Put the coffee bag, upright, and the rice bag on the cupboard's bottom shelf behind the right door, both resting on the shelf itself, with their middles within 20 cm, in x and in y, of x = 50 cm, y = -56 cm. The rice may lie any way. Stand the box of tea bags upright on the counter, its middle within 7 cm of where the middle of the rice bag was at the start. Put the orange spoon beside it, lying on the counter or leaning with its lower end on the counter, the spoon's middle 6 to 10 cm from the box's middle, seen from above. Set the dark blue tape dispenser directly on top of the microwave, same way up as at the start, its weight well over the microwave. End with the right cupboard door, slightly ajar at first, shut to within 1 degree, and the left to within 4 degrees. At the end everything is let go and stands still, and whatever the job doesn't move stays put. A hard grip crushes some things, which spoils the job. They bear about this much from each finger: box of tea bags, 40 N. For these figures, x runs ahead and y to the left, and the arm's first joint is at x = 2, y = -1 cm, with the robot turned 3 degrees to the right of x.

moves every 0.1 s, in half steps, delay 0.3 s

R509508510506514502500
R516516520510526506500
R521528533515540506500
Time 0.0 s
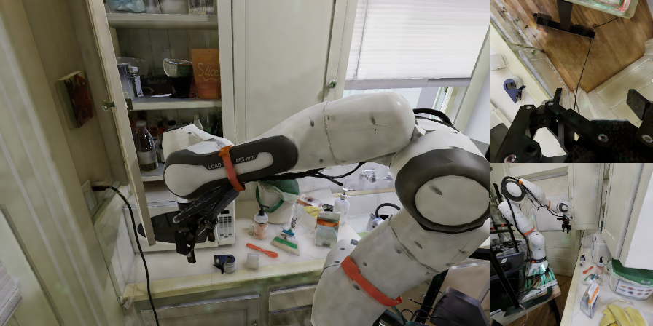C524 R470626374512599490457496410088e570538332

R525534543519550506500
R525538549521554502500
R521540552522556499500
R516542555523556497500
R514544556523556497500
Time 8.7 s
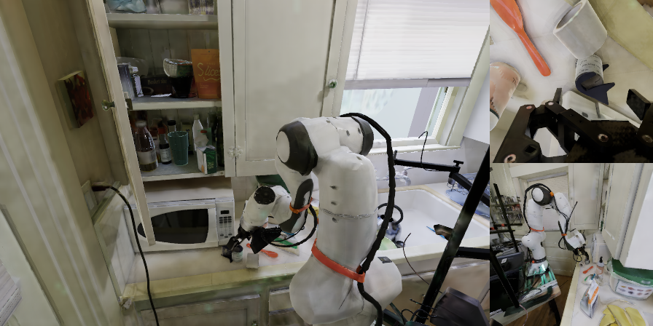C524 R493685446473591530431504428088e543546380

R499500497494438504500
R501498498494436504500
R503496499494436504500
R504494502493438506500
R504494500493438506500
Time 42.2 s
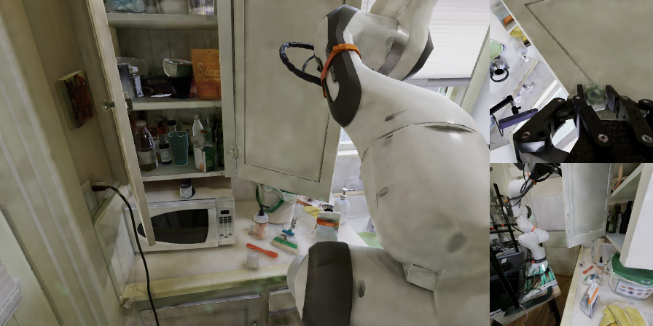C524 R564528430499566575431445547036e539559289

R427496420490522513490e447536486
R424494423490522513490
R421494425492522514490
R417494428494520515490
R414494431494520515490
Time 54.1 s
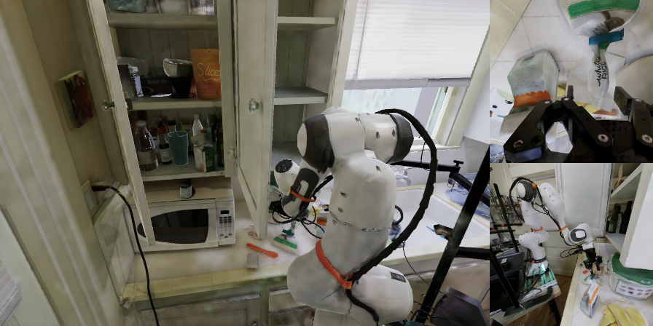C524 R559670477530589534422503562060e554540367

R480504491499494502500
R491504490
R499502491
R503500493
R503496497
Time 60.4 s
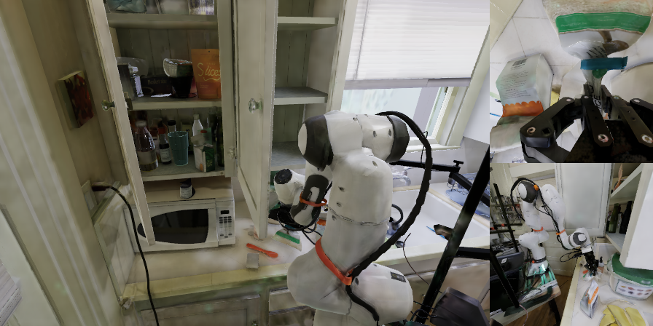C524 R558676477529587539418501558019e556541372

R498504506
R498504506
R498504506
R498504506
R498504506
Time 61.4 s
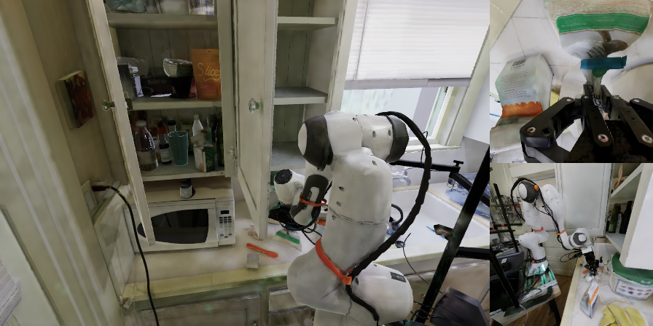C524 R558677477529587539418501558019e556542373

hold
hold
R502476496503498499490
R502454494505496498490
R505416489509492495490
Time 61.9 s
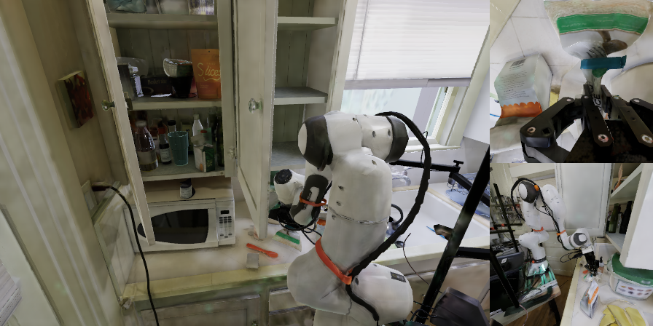C524 R558677478529587539418501558019e556542373

R507386483511488494490
R509354473516482492490
R510334465518478493490
R513324460521474491490
R515322459523472492490
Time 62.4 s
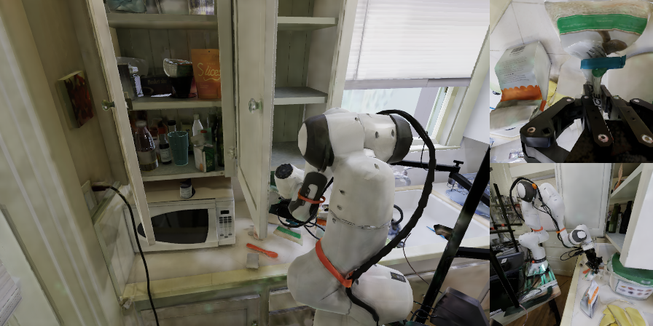C524 R558665480529585544416501554018e554539364

R512324462525468493490
R510328465526466496490
R507332473528464496490
R504336480527462498490
R499348491527460498490
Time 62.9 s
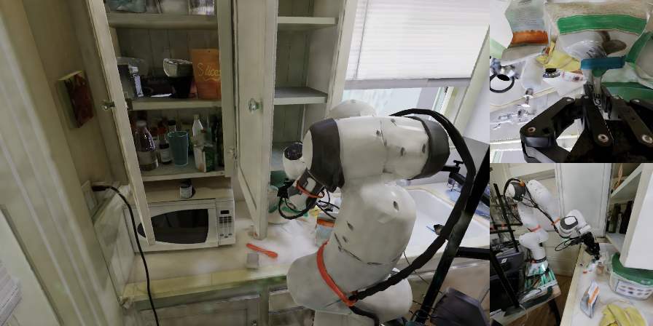C524 R560637479525578558409500540018e552536342

R496358500524460499490
R492374518524462499490
R490382535522464499490
R488394556522468499490
R488404571520470498490
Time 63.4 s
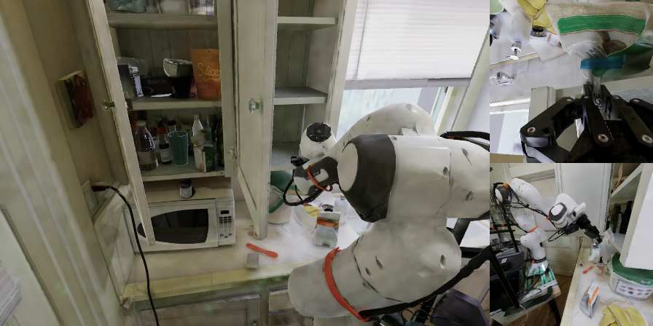C524 R562605480510566574401497516018e563539324

R489434556513480499490
R495462539509488499490
R496484524505494498490
R500492515
R502492512
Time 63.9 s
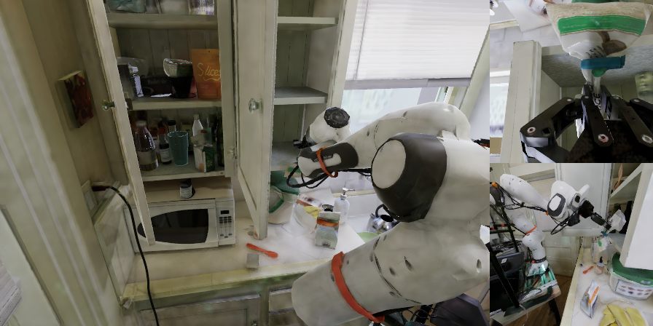C524 R560590488498558581400497500018e573540324

R502490512
R501492509
R500496506
hold
hold
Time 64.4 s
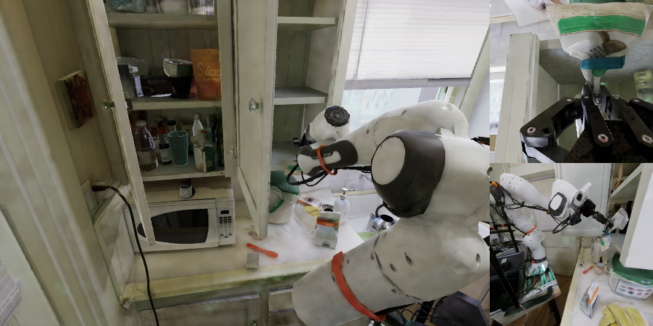C524 R560590489498558582400498499018e573540326

hold
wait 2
R500484511502496501490
R499468523503490499490
R496454546504486495490
R493446562505482493490
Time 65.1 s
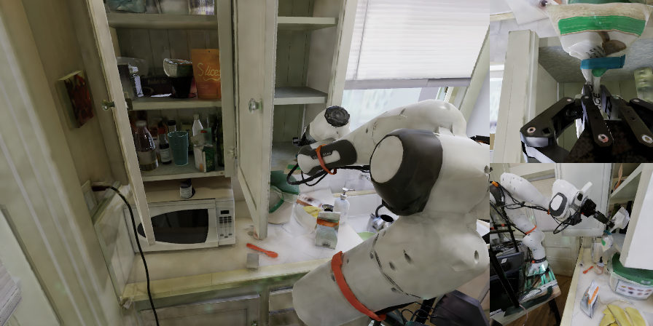C524 R560589490498557582400498499018e574540327

R489460578503484493490
R489474589501488492490
R488494590499492493490
R486504590499496493490
R489514578500498494490
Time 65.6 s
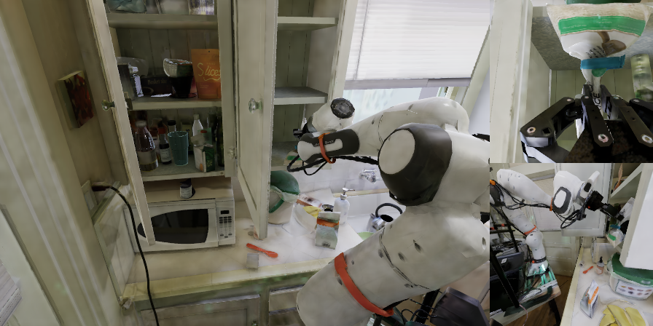C524 R559581499490553584401500489018e579540334

R493520569502500494490
R496524557504500495490
R500524548
R501516533
R501512529504502500490
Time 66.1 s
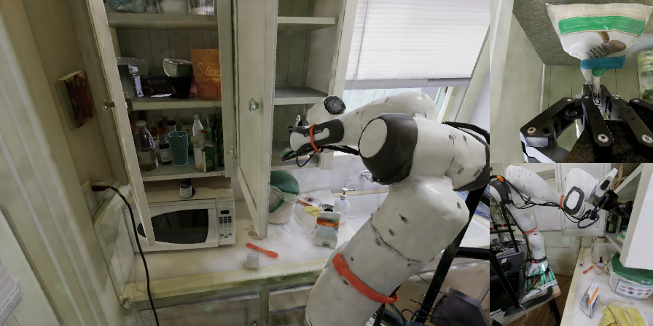C524 R557583513489553584401502485018e577539348

R501508524
R501510522
R502510516
R500512515500502500490
R500514515
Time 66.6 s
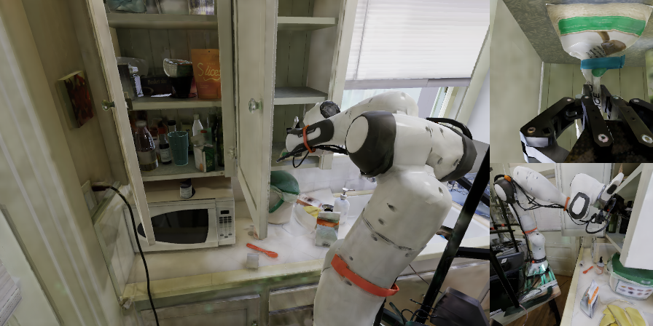C524 R556585519489550586401504485018e574539355

R499518517502502501490
R500518515
R501518509
R503516503
R503516499
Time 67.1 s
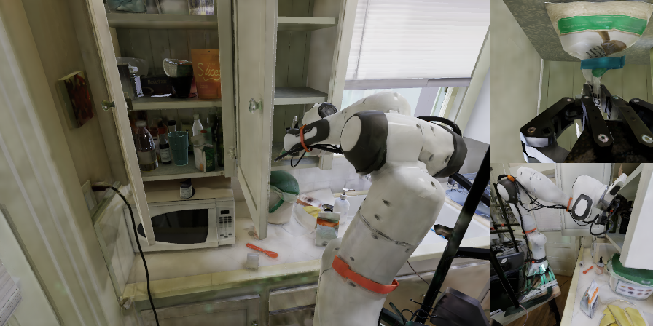C524 R556585522489548587401504485018e573539358

R503516497
R503516497
R503516497
R504516495
R504516495
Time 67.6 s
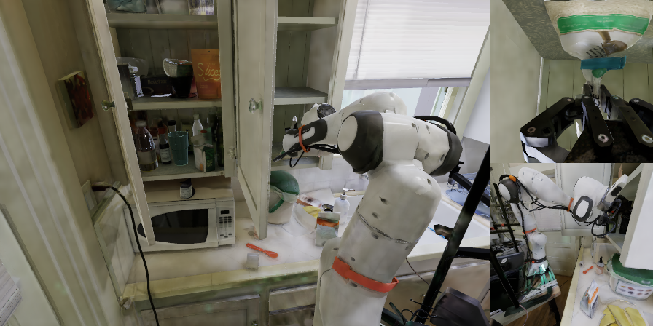C524 R555586523489548587401504486018e572540359

R504516495
R504514495496500500540
R504514495496500500540
R503512493496500500540
R500500494499500502540
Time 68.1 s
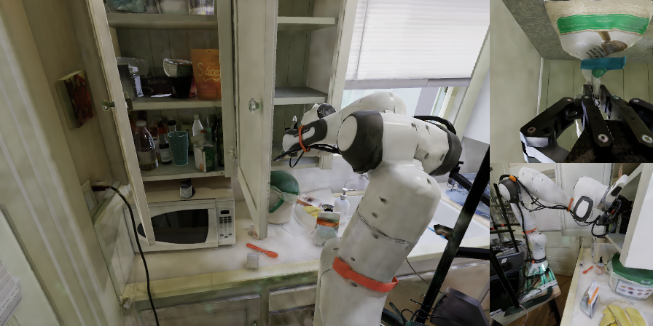C524 R555586523489548587401504486018e572540359

R498478480502500501538
R501464466502500501529
R509460447497506503519
R515462433493512506510
R527480427487524510500
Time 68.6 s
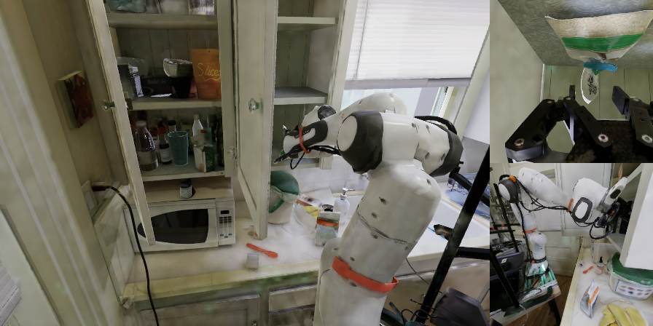C524 R557588522490550586401504487060e572539358

R534496423481532514500
R538510425479538515500
R540516426479540515500
R539518427480542511500
R539520427481544509500
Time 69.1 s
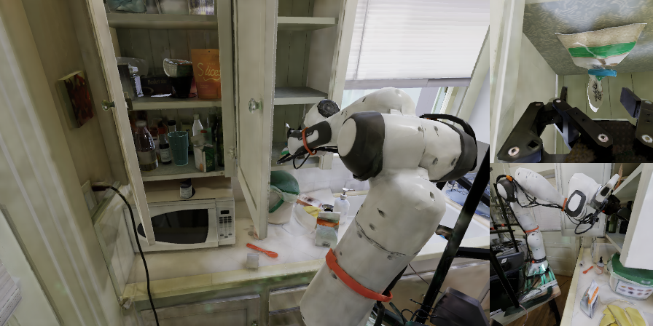C524 R562589512499558582400498501075e568537349

R536522430485546505500
R535524432488548504500
R534528434490548498500
R533532436491548496500
R533534438493548491500
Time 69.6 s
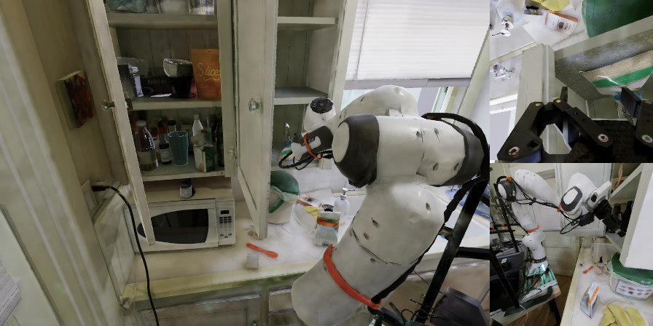C524 R570598502515571569405492530075e564537343

R534534440496548488500
R532538444499550482500
R531540448500550480500
R528546453502550475500
R528550460503548473500
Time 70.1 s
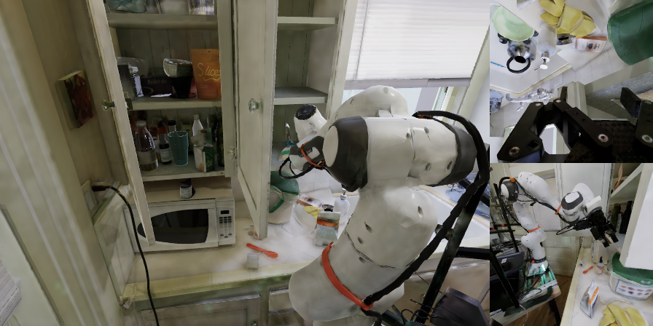C524 R576611491536577553419498558075e559536342

R527554468506548470500
R526558474509548469500
R525558482512546470490
R522560488517546470490
R520556498521544472493
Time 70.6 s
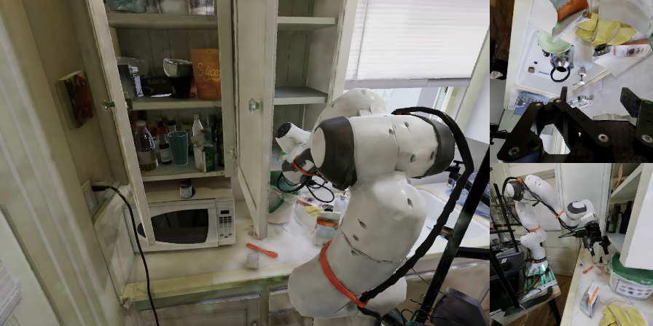C524 R581625480560573533442510581075e555536346

R518548508523538475500
R514534519522530479500
R511522524523524481500
R510510528520518483500
R505502530520514484500
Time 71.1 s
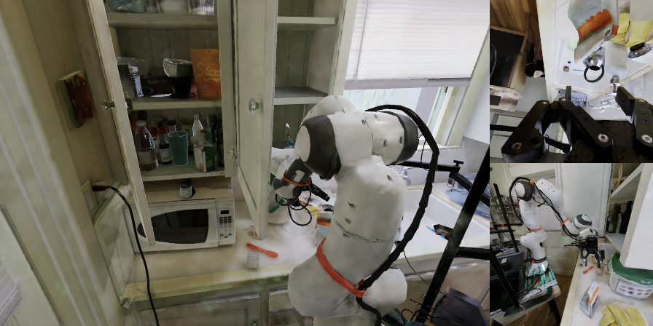C524 R585642472577562516471512595065e551538360

R502498531519510486500
R500492530516508487500
R498490530515506489500
R498488530515506489500
R496482531513502490500
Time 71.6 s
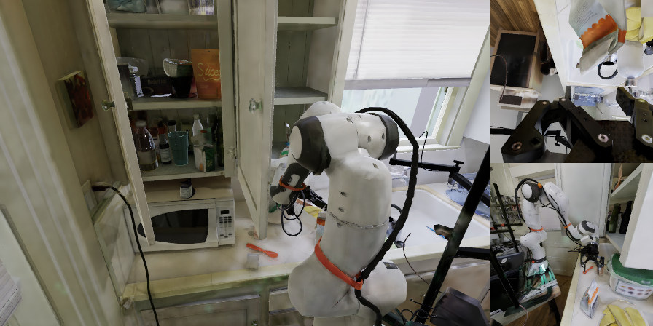C524 R587650471582557508485508599065e550541370

R494482530513500490500
R494484530513500490500
R494480530513500490500
R493476532512498492500
R493474532509496493500
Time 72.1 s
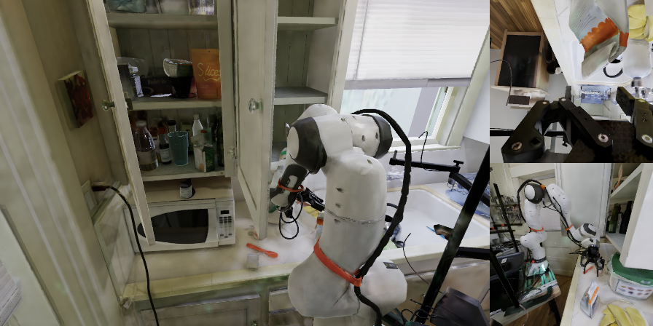C524 R588653471584554505491505599065e549542374

R493470532509494493500
R492470529509494493500
R492470529509494493500
R493474523507496494500
R496482516506498496500
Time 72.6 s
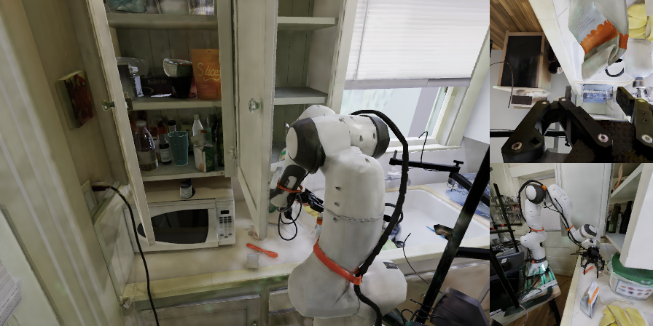C524 R588654471584553504493504600065e549543375

R499492508
hold
R503502499
R503502497
R503502497
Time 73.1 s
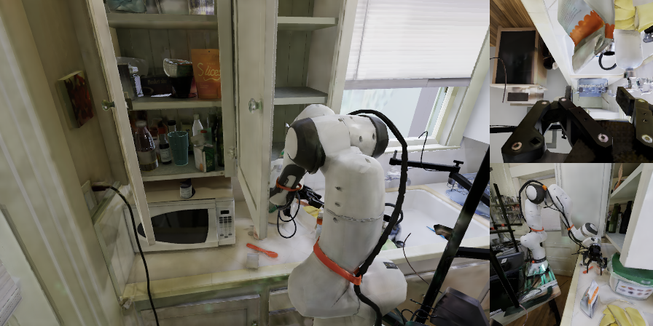C524 R587650475586551508491500600065e549543375

R503502497
R503502497
hold
hold
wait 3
R501514498
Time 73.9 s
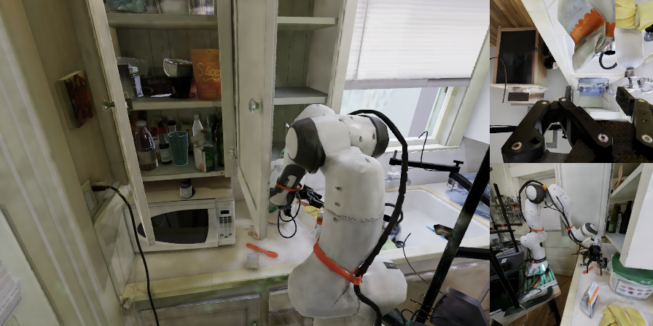C524 R587650475586550508491500600065e549543376

R503524499499498502500
R513548501
R520568504500496504500
R526578506500496506500
R531578509500498506500
R527564509
R521550511
R514534513
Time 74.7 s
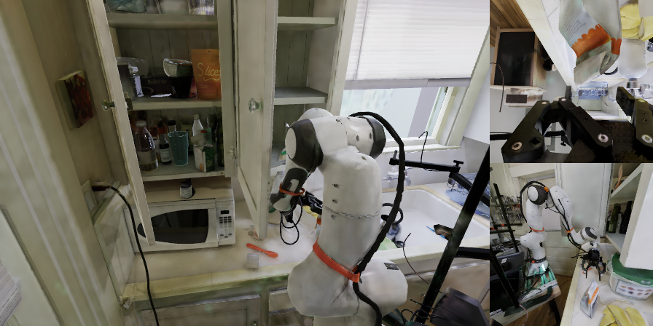C524 R590659474586551508490501599065e549545379

R509522515
R505512515
R502506516
R502502516503498503460
R502502516503498503460
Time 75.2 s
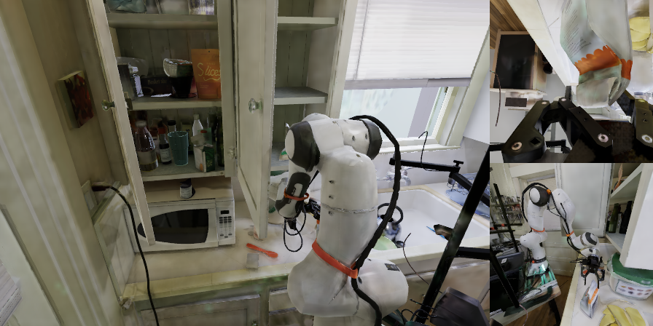C524 R593667474585552508490502599065e550547384

R503502514503498503460
R504502512503498503460
R503502508502500501460
R501504503502500501467
R499504502500500500476
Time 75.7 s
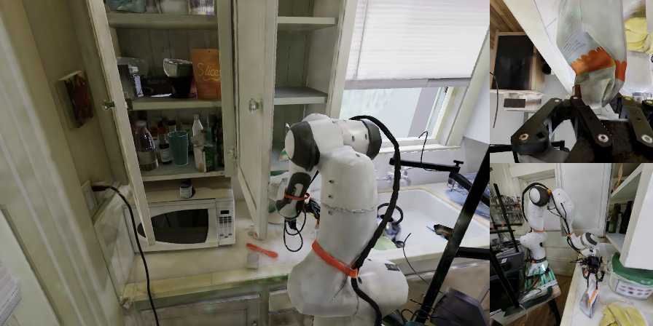C524 R593667475585552509489501599037e550548384

R497504501500500500476
R497504501500500500476
R497504501
R497504501
R497504501
R497504501
R496492498
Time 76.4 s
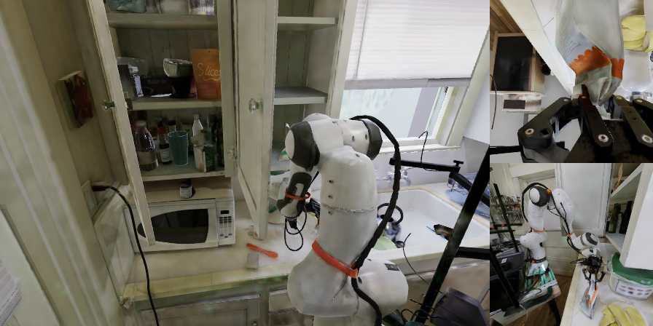C524 R594667475585553509489500599024e551548384

R498480495
R498454488
R499428482
R500422480
R501420477
R501436472
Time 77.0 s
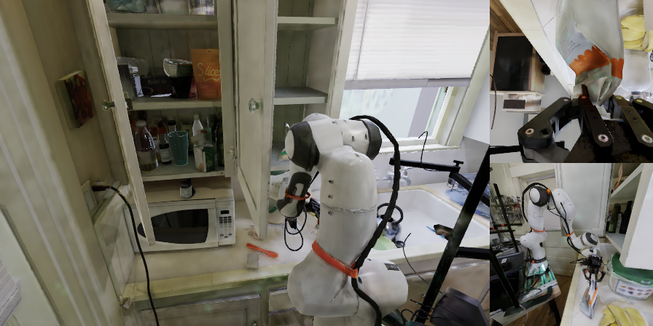C524 R594666476585553509489500599024e550547384

R501450468
R501462468
R502466468
R502468470
R501466472
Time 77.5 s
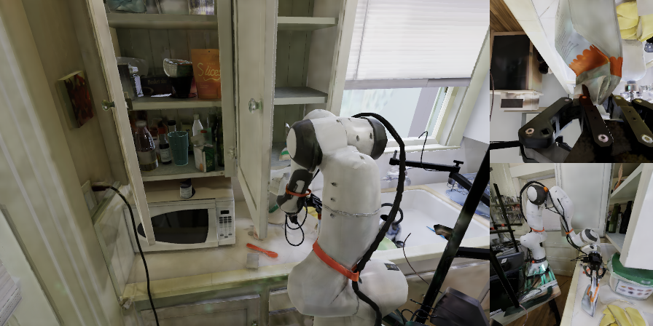C524 R594660477584553512488498599023e551545380

R502466475
R501470481
R500480489498500499479
R498492495500500500483
R497500501500500500483
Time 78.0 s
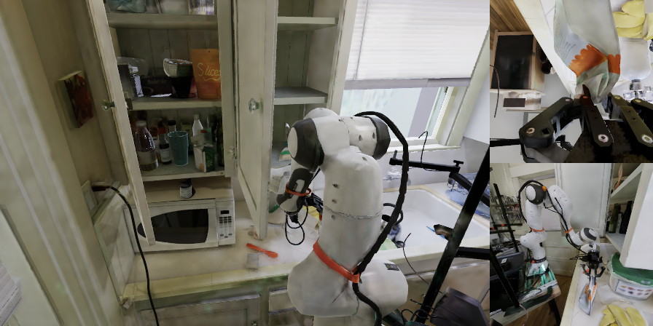C524 R594658474584553509489500599019e551544378

R498506504500500500483
R498506504
R500506504
R500506504
R502506505
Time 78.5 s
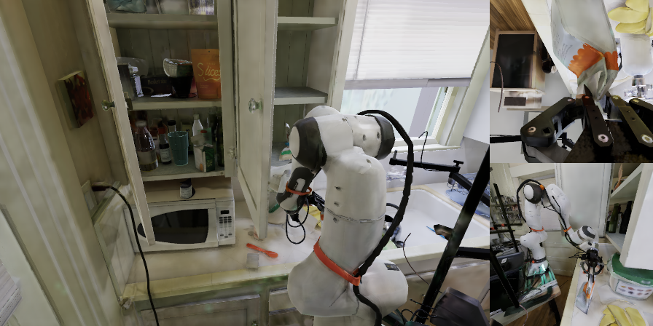C524 R594655472584553509489500599017e551542374

R493484506499494502490
R485462505498486504490
R470428505500474506490
R459398500500464511490
R449368492501454513490
R442350482501446513490
R438342472503442514490
R434342466504442512490
R432346461505442513490
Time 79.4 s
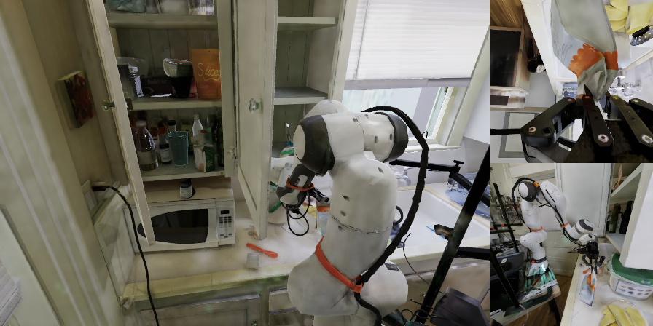C524 R588643475580556522473502596017e552539362

R430350460508442512490
R428352459511440511490
R426354458511440509490
R424360464511440509490
R423366467512442507490
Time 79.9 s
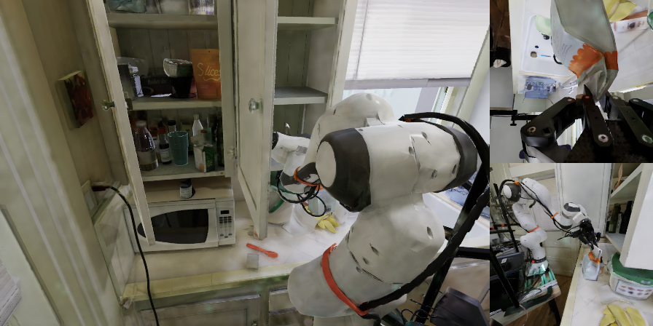C524 R576613473564560548442497581017e555537330

R421378482512442507490
R419388492512444507490e580540443
R417402506512446507490
R415408521510448506490
R417418537511452505490
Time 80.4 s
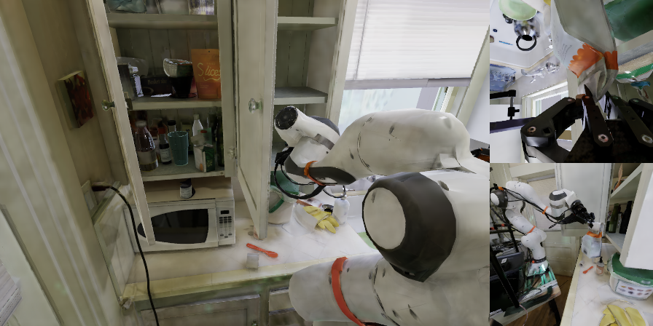C524 R562588468542559570418491557017e565544308

R421424549509456504490
R422434561507458503490
R423442570508462501490
R422454582506464500490
R423462591506466500490
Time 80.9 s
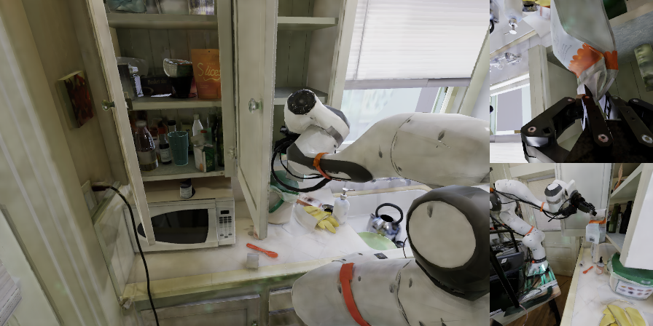C524 R548574470518556581406486530017e576547307

R424472598507470499490
R427476602507472499490
R430482605505474498490
R431486608505476498490
R435490609505478498490
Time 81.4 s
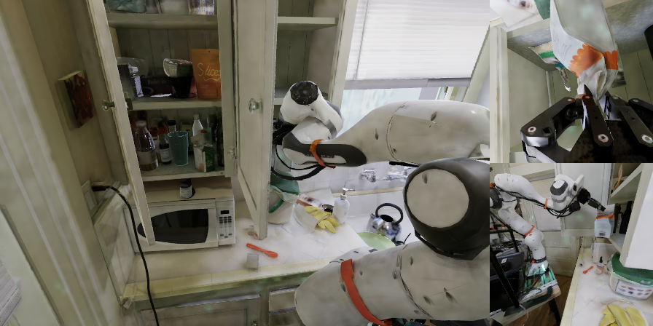C524 R535569480501554584402486510016e579544318

R435492609508480497490
R441494605508482497490
R446494597508484497490
R455490585508486497490
R463490573508488497490
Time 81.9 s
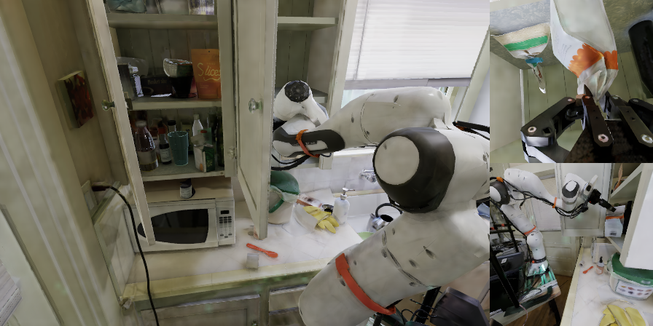C524 R523571496489554583401487495016e574539336

R469488563507490499490
R475488555509492499490
R481488546509494499490
R485486541509496499490
R488484534509496499490
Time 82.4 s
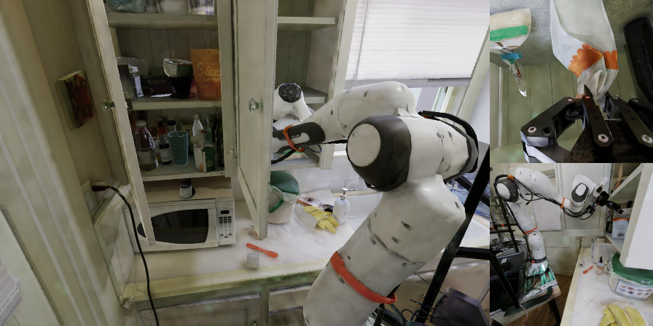C524 R516574506484555582401488489016e569537346

R490486528508498501490
R494492526508498501490
R495498522506498500490
R495500522506498500490
R496500520506498500490
